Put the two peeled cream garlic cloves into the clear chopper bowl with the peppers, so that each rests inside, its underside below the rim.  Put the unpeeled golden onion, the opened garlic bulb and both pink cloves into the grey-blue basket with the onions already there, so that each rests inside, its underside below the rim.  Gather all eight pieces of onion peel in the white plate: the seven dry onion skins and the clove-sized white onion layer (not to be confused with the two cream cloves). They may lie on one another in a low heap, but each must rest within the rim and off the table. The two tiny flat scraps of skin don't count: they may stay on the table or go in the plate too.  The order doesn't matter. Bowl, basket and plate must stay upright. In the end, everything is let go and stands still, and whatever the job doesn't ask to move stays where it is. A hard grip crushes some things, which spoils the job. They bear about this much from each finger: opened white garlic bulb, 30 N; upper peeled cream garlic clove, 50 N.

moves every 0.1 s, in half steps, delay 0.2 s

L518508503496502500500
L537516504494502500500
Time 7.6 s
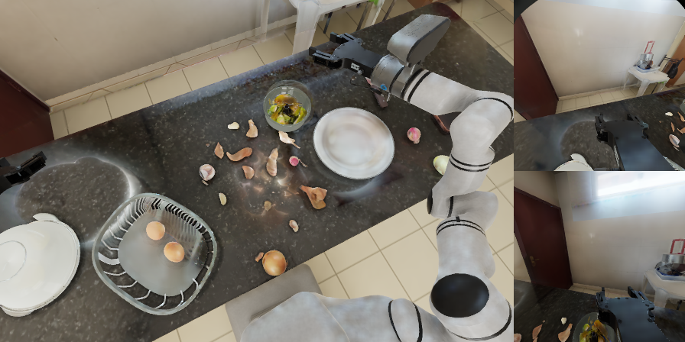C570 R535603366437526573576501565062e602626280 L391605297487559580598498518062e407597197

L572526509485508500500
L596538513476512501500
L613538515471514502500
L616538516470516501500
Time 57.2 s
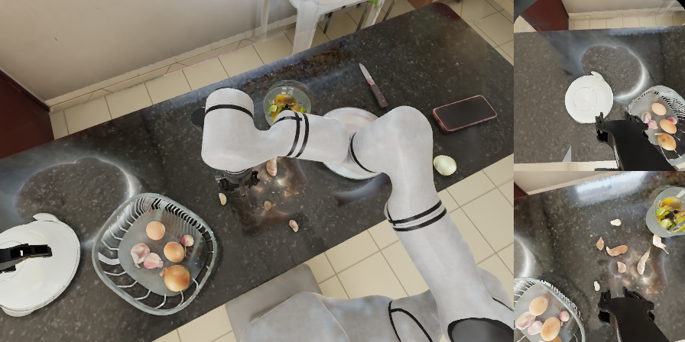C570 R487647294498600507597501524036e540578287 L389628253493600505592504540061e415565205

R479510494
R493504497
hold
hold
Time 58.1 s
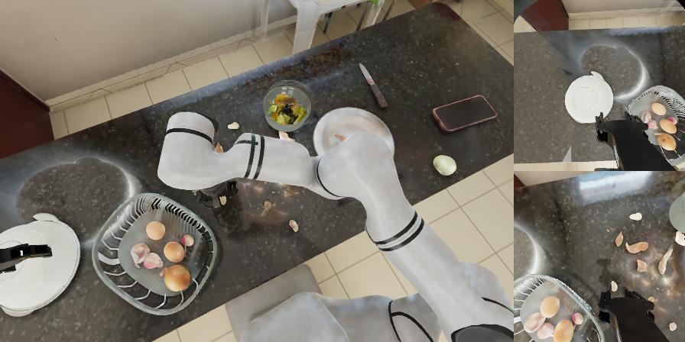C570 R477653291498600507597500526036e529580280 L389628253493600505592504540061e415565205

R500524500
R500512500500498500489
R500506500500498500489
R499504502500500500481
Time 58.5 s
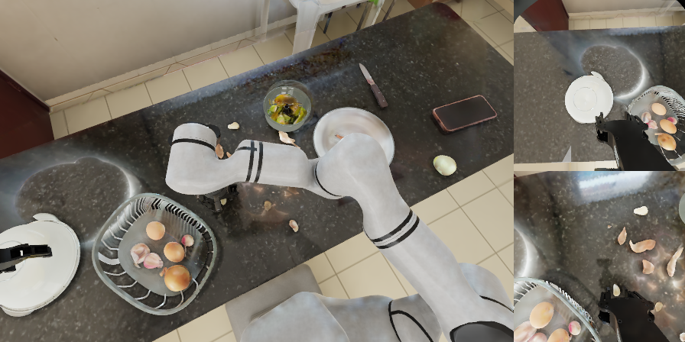C570 R477659291499600507597500526034e530584281 L389628253493600505592504540061e415565205

R500506500500500500486
R500504500499500502479
R500502500499500502485
R500502500500500500486
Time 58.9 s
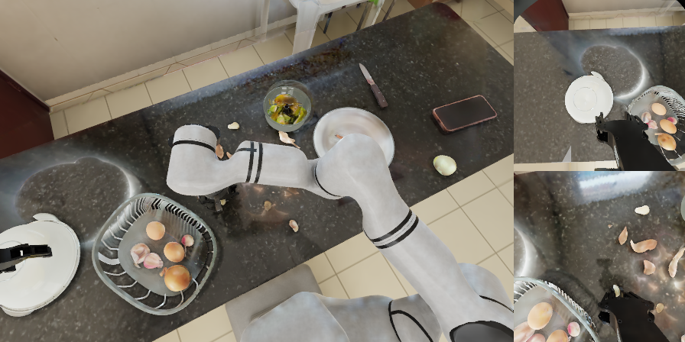C570 R477660291498600507596500526015e530584282 L389628253493600505592504540061e415565205

R500502500500500500486
R500502500500500500486
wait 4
R503482503
R507462505
R531444540504500501490
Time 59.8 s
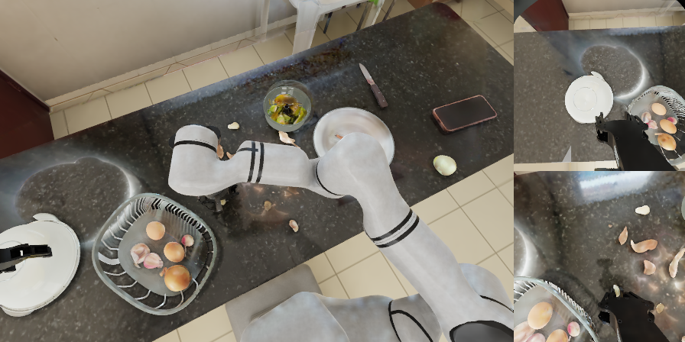C570 R477659291498600507596500527015e531584282 L389628253493600505592504540061e415565205

R557440572506500502490
R580444601507504503490
R586450608509504506490
R591458612509502506490
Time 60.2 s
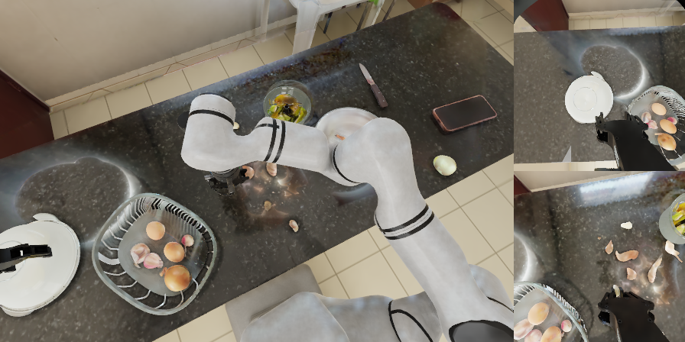C570 R483651298498600508596500528015e535580285 L389628253493600505592504540061e415565205

R592462614509502504490
R591468616511504504490
R590472615510504506490
R588488613507504505490
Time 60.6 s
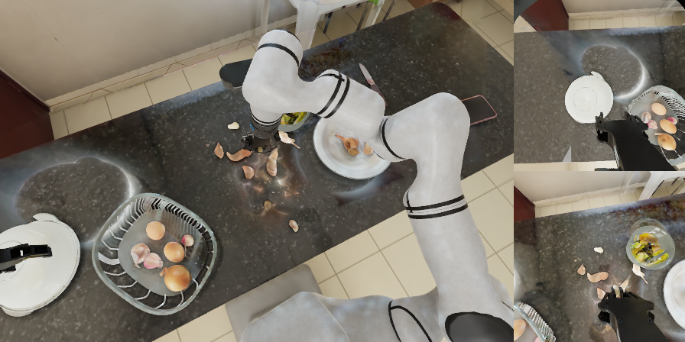C570 R501643320495599514596501528015e552576293 L389628253493600505592504540061e415565205

R584502607507506505490
R552528570505506504490
R524546537
R503542514
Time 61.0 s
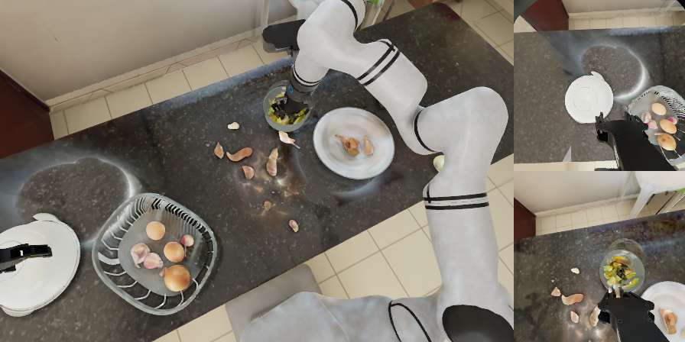C570 R519641344492597521596502527015e565577296 L389628253493600505592504540061e415565205

R500532506
R499514504500498500514
R500504500500498500513
R500498500500500500510e496508500
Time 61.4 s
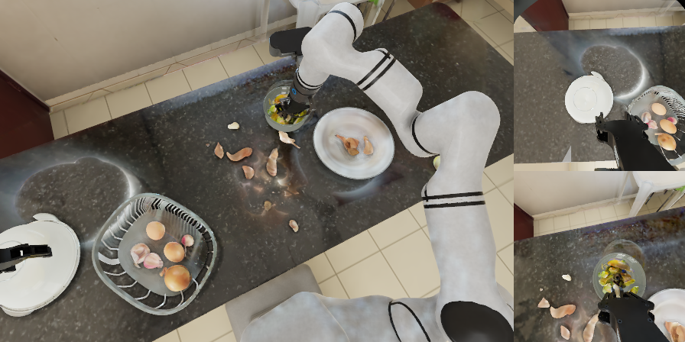C570 R521649348491597521596503526015e567581297 L389628253493600505592504540061e415565205

Re496508500
hold
hold
hold
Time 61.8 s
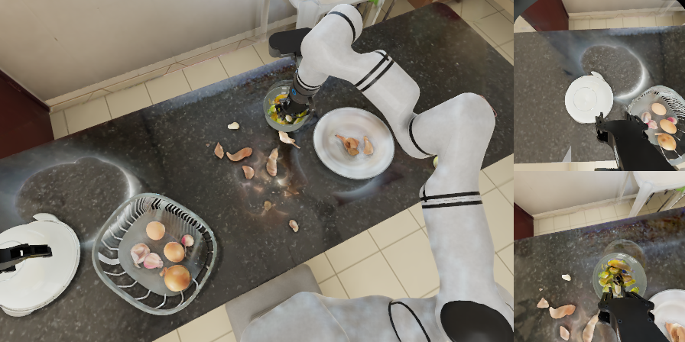C570 R521649348491597521596503527026e566582297 L389628253493600505592504540061e415565205

hold
hold
hold
hold
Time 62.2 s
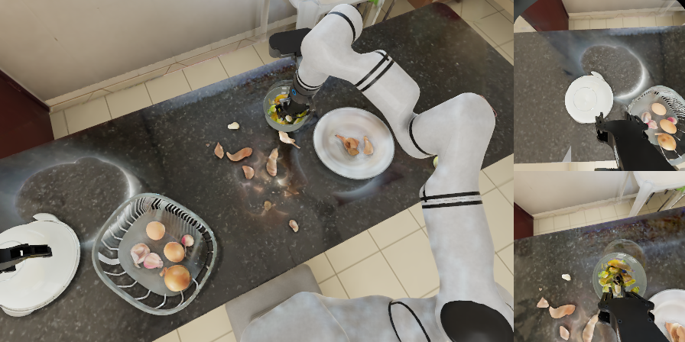C570 R521649348491597521596503527026e566582297 L389628253493600505592504540061e415565205

hold
R500484494
R502466490
R501462455498492499500
R500468420497488497500
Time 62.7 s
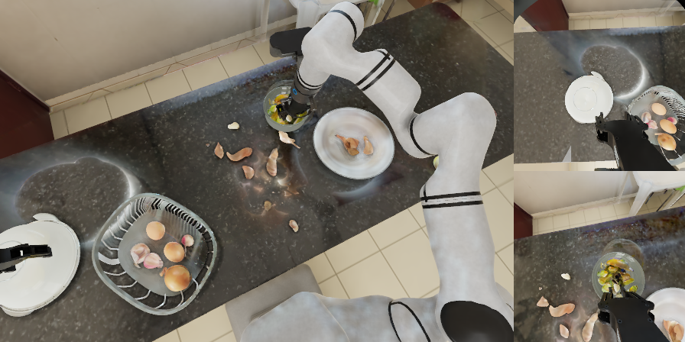C570 R521647347492597521596502527026e567581297 L389628253493600505592504540061e415565205

R504480392494482493500
R506486382492476493500
R508494378490474494509
R506498377490474492509
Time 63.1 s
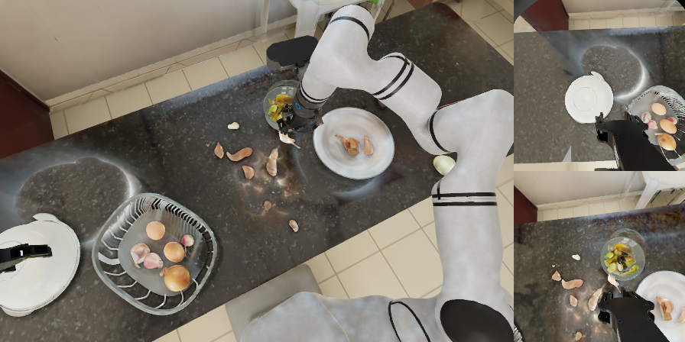C570 R521641329492598517593501536026e572578297 L389628253493600505592504540061e415565205

R506502377490474492509
R504504377490472492505
R505510375490474492500
R503512374490474494500
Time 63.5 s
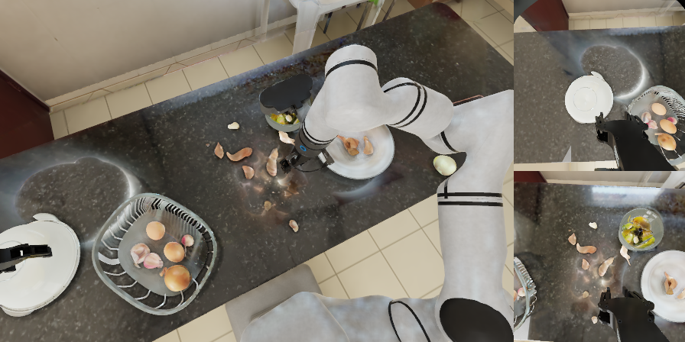C570 R522641304495600508586500551037e574578296 L389628253493600505592504540061e415565205

R502520387491476494500e478486496
R501526399493480495500e474486496
R500530440497488497500
R500534474498494499500
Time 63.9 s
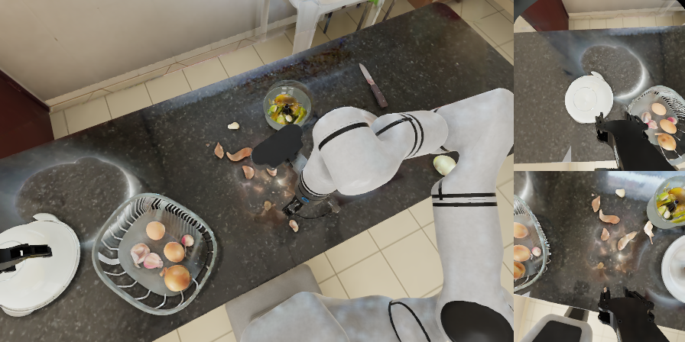C570 R523644282499600501577500563038e570577296 L389628253493600505592504540061e415565205

R500522494
R501508496
hold
hold
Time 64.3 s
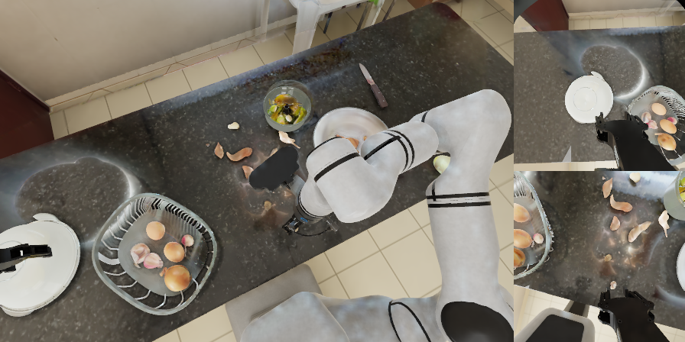C570 R523649274500600499574501567038e568579297 L389628253493600505592504540061e415565205

R501518498
R501534498
R501540496
R501540496
R501532498
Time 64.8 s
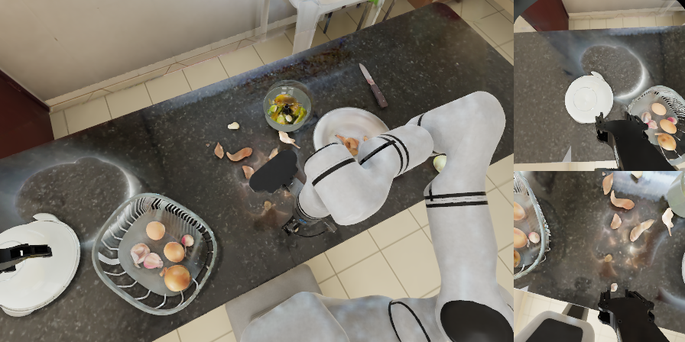C570 R523653274500600500574500567038e568581297 L389628253493600505592504540061e415565205

R501524498
R501512498500500500487
R501506498501500498487
R500504500500500500478
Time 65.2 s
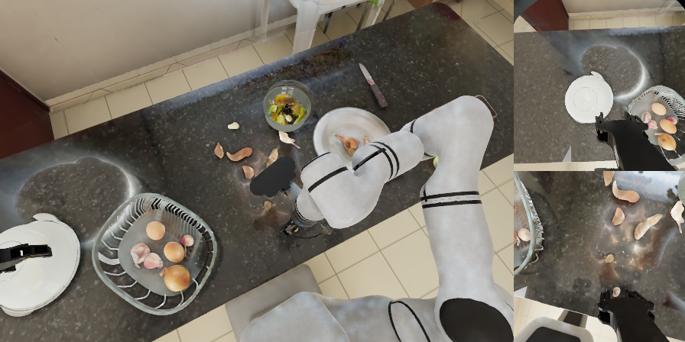C570 R523659274500600499574500567036e568585298 L389628253493600505592504540061e415565205

R498504499500500500485
R500504500500500500480
R501502498500500500486
R500500500500500500488
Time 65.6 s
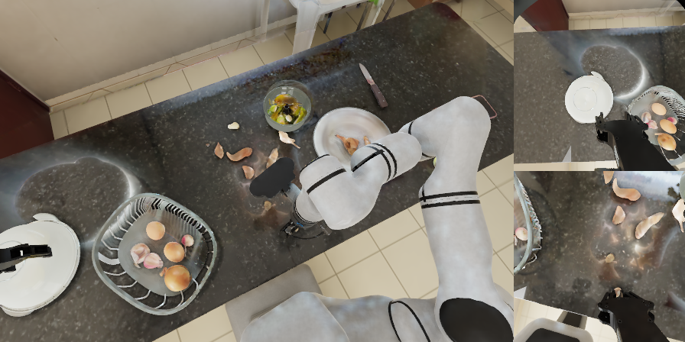C570 R523660274500600500574500567014e568585298 L389628253493600505592504540061e415565205

R500500500500500500488
R501502498500500500488
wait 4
R502482501
R503464503
R520456542
R539458574
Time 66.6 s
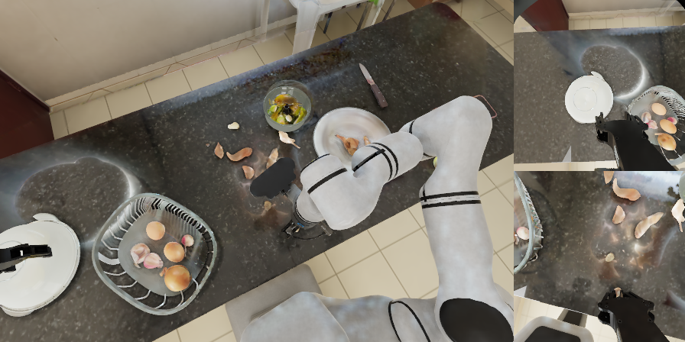C570 R523658273500600499574500567013e569584297 L389628253493600505592504540061e415565205

R559462601503506499490
R563468611
R568474620502506501490
R569478618502506501490
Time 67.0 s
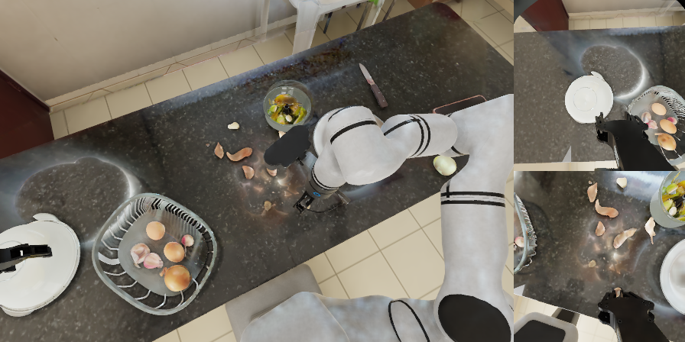C570 R531650289500600500572500569013e580581296 L389628253493600505592504540061e415565205

R571482619501508498490
R569486618501508498490
R568494615500506500490
R566498615e494488500
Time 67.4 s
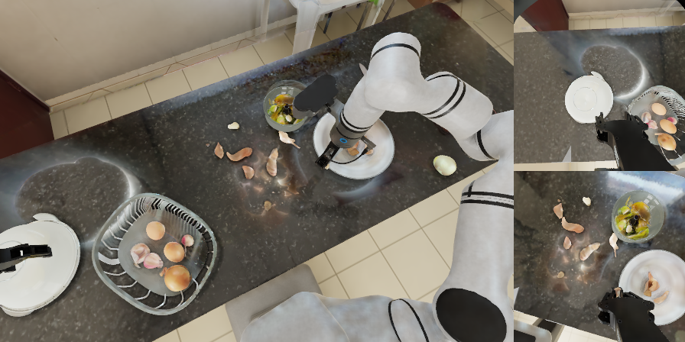C570 R544646314500600501572499569013e590580294 L389628253493600505592504540061e415565205

R559512605502506501490e479494504
R549520599504506501490
R527538556
R507548520
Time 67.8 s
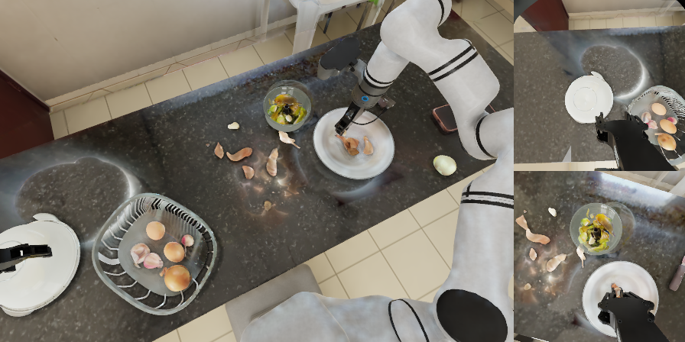C570 R558647337500600502573499568013e588579294 L389628253493600505592504540061e415565205

R497540501
R501530498
R500514500500500500514
R501506498500500500513
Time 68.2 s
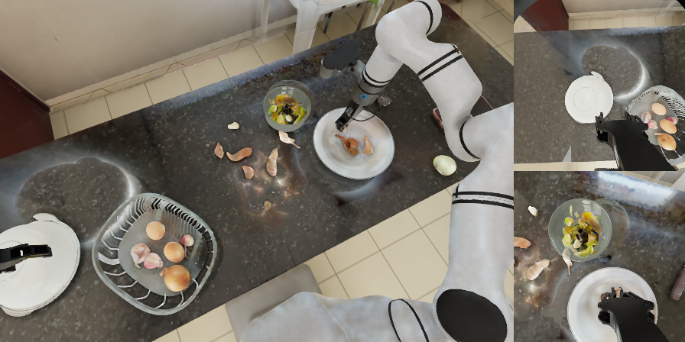C570 R560654342500600502574499567013e586583296 L389628253493600505592504540061e415565205

R500500500500500500510
hold
hold
hold
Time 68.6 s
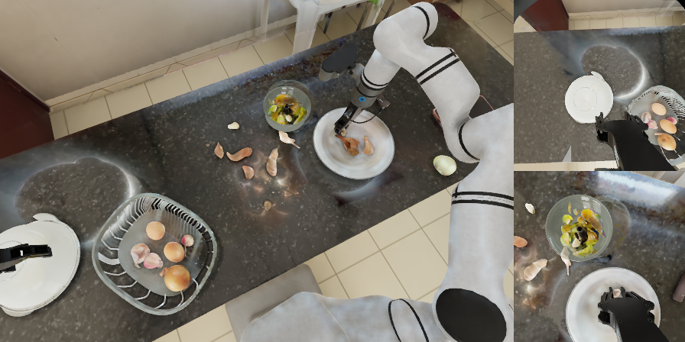C570 R560656342500600502574499567024e587584296 L389628253493600505592504540061e415565205

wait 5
R500478500
R498456499
R463442500504494506500
R428438502509488510500
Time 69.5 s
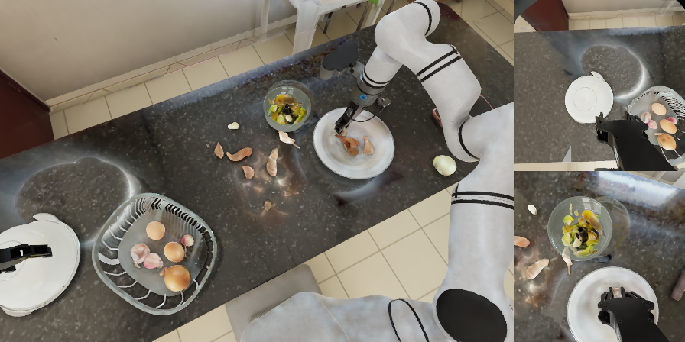C570 R560654342500600502574499567025e586582296 L389628253493600505592504540061e415565205

R394448501514482514500
R378460499517478517500
R371474498516474519512
R371482498516472519512
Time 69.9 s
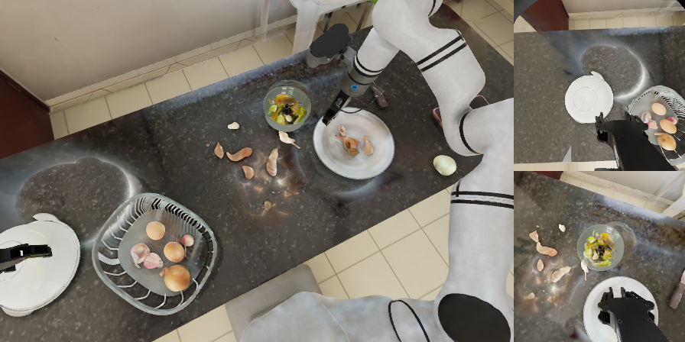C570 R544643342492599508568499573025e582578296 L389628253493600505592504540061e415565205

R371490500518474520511
R369496499518474520505
R371504500517474517500
R367510499517476517500
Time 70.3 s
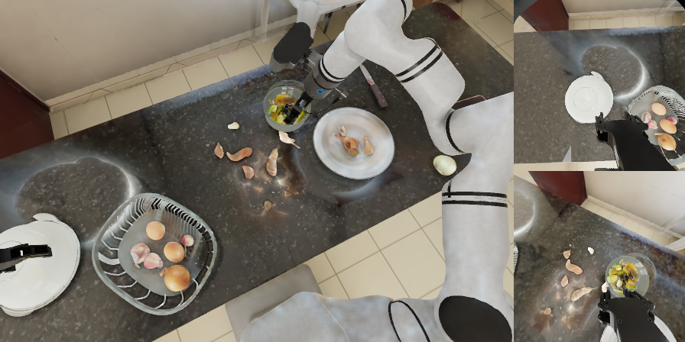C570 R518639342476595518553498585038e576580297 L389628253493600505592504540061e415565205

R380528499513480516500e453544505
R393542498510482513500e452550502
R435550502504490506500
R466548504
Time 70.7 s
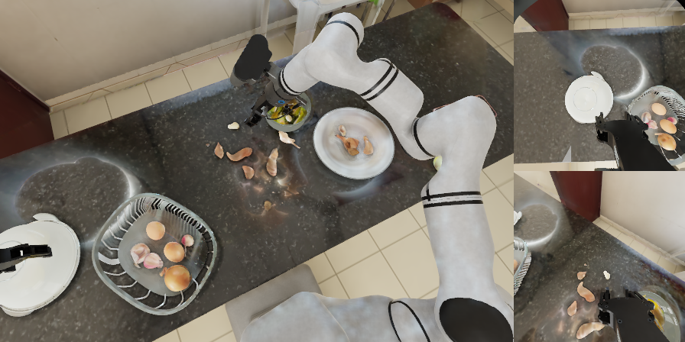C570 R493642343461589523540493592040e568585298 L389628253493600505592504540061e415565205

R489526506
R496510500
hold
hold
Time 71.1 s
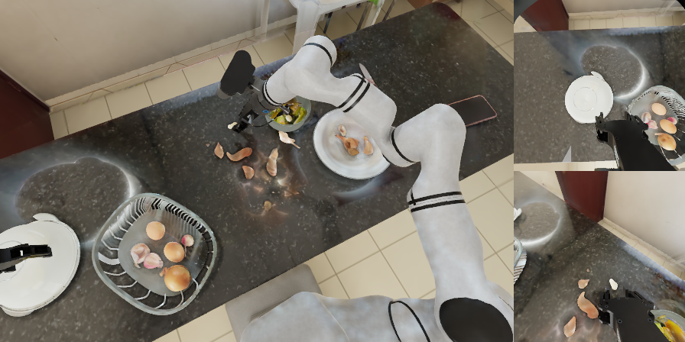C570 R486649344459588523537493593040e564591298 L389628253493600505592504540061e415565205

hold
R491514505502496501500
R485526511500492500500
R486536509498494499500
R485536505499496502500
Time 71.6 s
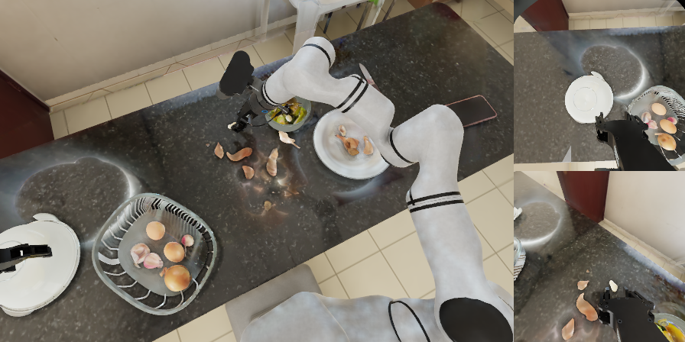C570 R485651345458588523535492593040e563591297 L389628253493600505592504540061e415565205

R487530501
R494524504
R495514502498500499487
R498508499498500499487
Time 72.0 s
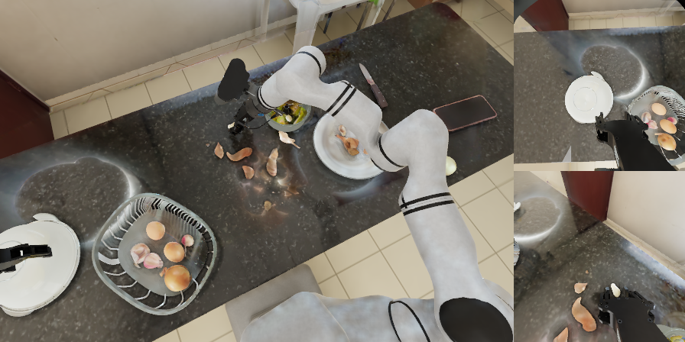C570 R482657346457588521532493594040e560594297 L389628253493600505592504540061e415565205

R498504499500500500478
R498504499500500500484
R498504499500500500478
R498504499500500500484
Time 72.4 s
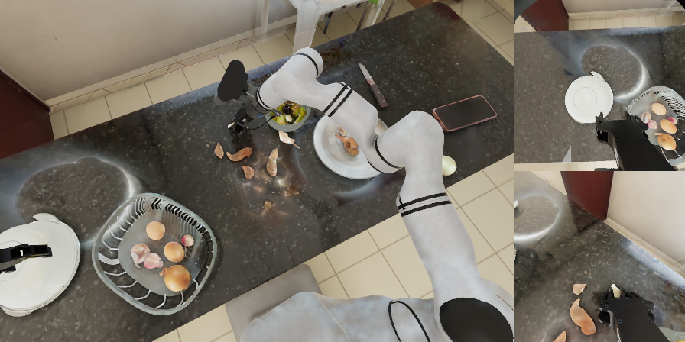C570 R482658346457588521532493594019e559595297 L389628253493600505592504540061e415565205

R500502500500500500485
R501502498500500500486
R501502498500500500486
hold
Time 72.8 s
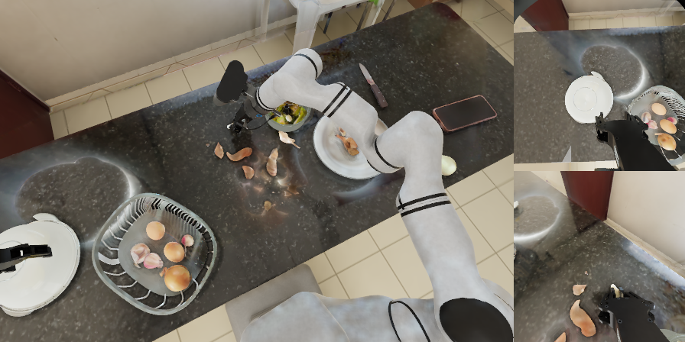C570 R481658346457588521532493594015e559595297 L389628253493600505592504540061e415565205

hold
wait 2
R510482496
R521462491
R545430501502502494490
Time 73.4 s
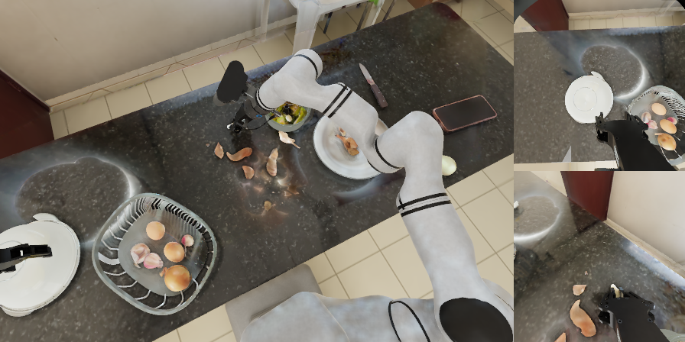C570 R482658346457588521532493594015e560594297 L389628253493600505592504540061e415565205

R566408507502502490490
R591410519503502486490
R612422527504504484490
R611460534503506486490
